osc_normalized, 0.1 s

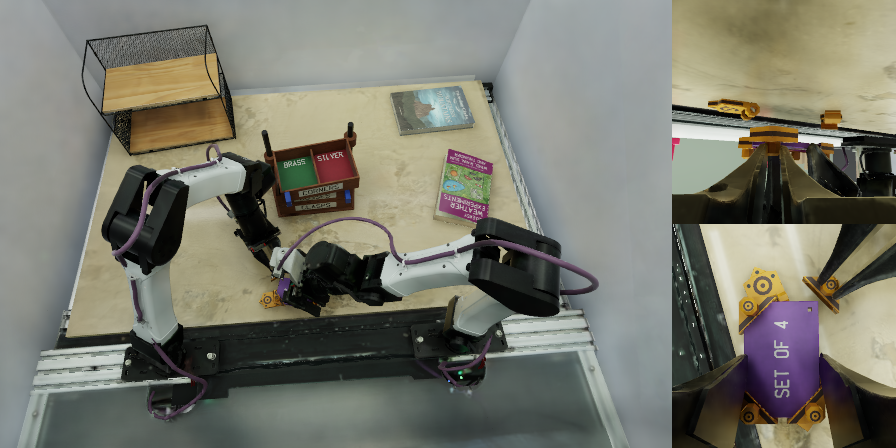R 120 32 54, 20 74 -64, 96 -26 0, 60. L 184 86 51, -48 -21 -85, 47 -88 -5, 11. Camera -166 -35 902, 47 -3 -88, -8 -100 -1

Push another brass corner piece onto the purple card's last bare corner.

[0.003, -0.001, -0.002, 0.000, 0.000, 0.000, 0.58, -0.002, 0.000, 0.002, 0.000, 0.000, 0.000, 1.00]
